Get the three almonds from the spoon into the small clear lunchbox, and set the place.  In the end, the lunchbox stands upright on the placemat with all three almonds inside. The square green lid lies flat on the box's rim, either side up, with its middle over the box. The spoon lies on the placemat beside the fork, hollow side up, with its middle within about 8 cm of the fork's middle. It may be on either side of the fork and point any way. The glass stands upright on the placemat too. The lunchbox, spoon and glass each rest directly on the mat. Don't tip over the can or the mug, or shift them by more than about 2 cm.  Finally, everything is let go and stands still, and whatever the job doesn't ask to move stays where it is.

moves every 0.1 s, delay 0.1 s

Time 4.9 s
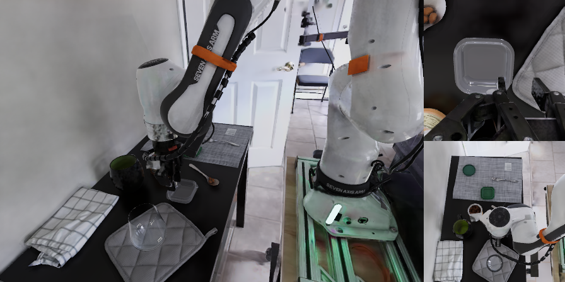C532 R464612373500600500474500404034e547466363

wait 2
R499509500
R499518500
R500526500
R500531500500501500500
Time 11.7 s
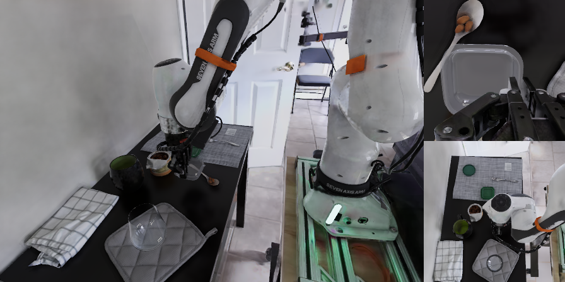C532 R471615389501600500470500405007e548466367

R523501541
R522501542
R522501542
R522501542500499502492
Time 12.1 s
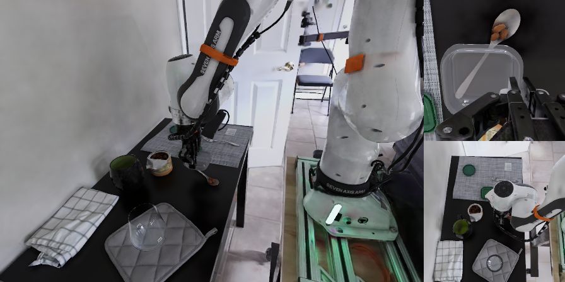C532 R477615401501600500468500405007e550465370

R522501542
R522501542
R522501542
R521501542501498501492
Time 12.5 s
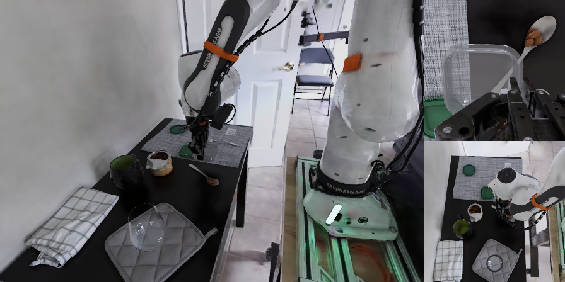C532 R484615413501600499467500406007e552465372

R521502543
R520503543501499501492
R513503533
R509510529
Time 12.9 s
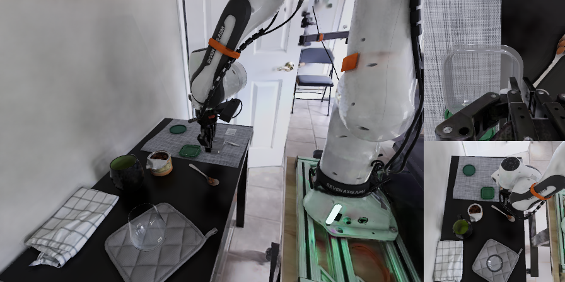C532 R490615423501600499466500406007e553465375

R506516525
R506520525
R503519522501497501492
R501521519502497501492
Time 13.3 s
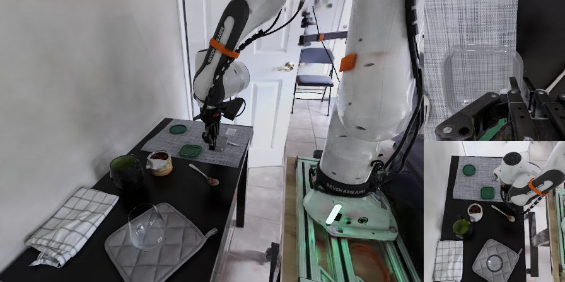C532 R493617427501600498465499406007e552466376

R499521516502498501492
R498521514502498501492
R497520513502497501492
R497519512502497501492
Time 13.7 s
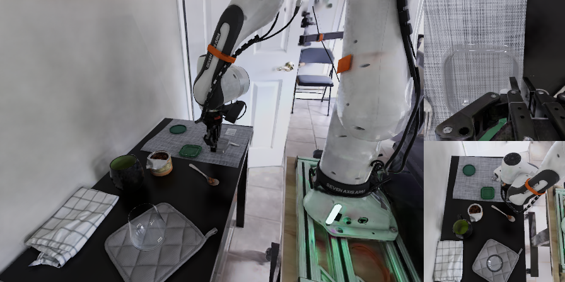C532 R494621429501600498465499406007e548468378

R497518512502497501492
R496518511502497501492
R496517511502498501492
R496514510502498501492
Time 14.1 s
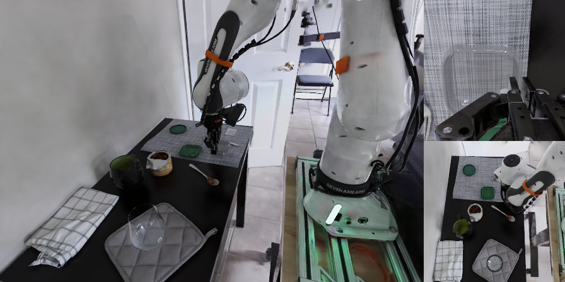C532 R494624429501600499465499406007e546469380

R496511510502497501492
R496509509502497502492
R496508509501497502492
R497508509501498502492
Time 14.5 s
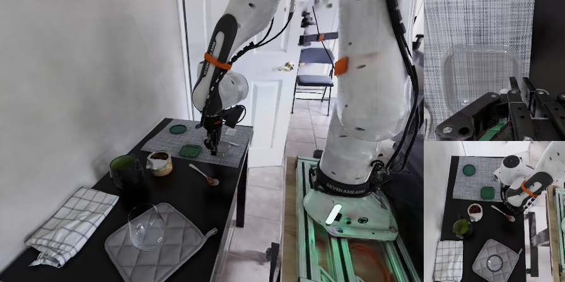C532 R493625430501600499466499406007e544470381

R498507508
R499505505
R498503502
hold
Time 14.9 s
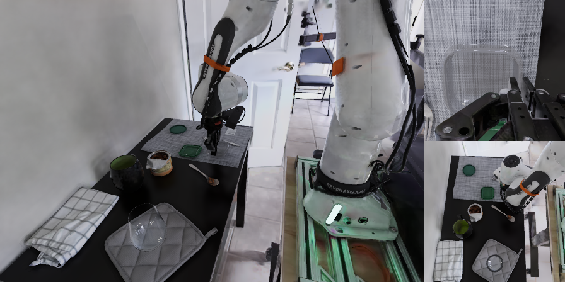C532 R493627432500600500467500406007e543471382

hold
hold
hold
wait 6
R501499500500500500520
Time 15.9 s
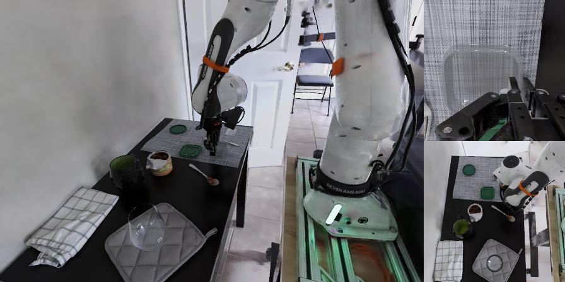C532 R493627432500600500467500406007e543471382

R501498500500500500520
R501498500500500500519
R501498500500500500510
R501485499
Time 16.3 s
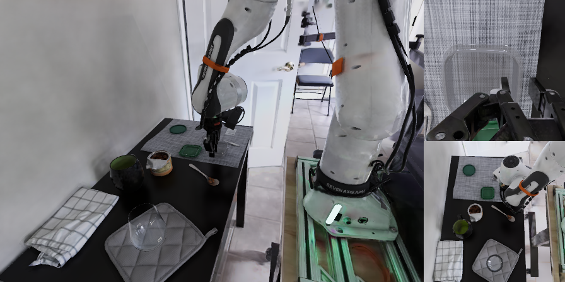C532 R493627432500600500467500406027e543471382

R500473497500501499500
R497468488497507495500
R495467478495513492500
R490476470494518489500
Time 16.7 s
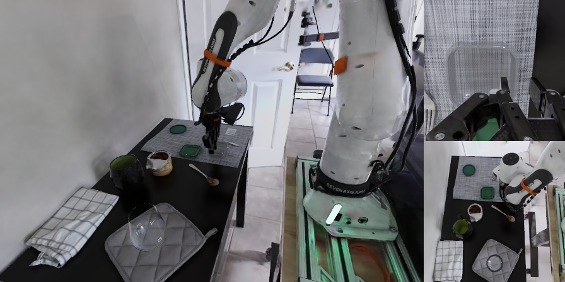C532 R492621430501600497463498407027e546469380

R487486467494521488500
R487495467493522486500
R488500469493522486500
R491502479495517489500
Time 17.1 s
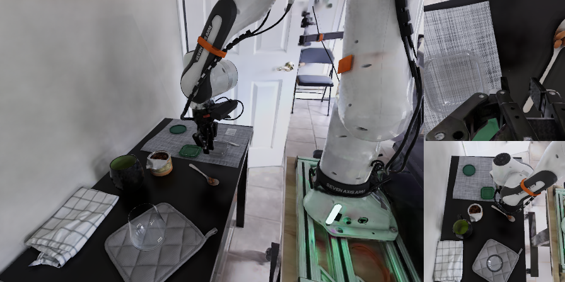C532 R488616420510599488445496416027e547468377

R490505481496516490500
R490506482496515490500
R490506481496514490500
R490505484496512491500
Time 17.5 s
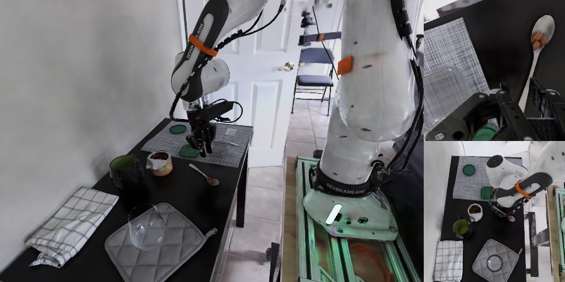C532 R486616415515597482434496425027e545468377

R491505486497510492500
R492504487497509493500
R493504488498509493500
R493504487498509493500
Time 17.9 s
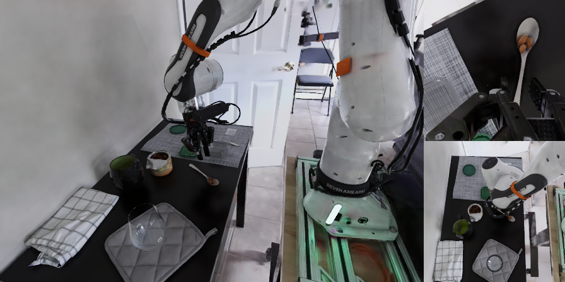C532 R484617411517596478429497430027e542470377

R493504487498509493500
R494504488498508493500
R495503491498506494500
R496503494499505495500
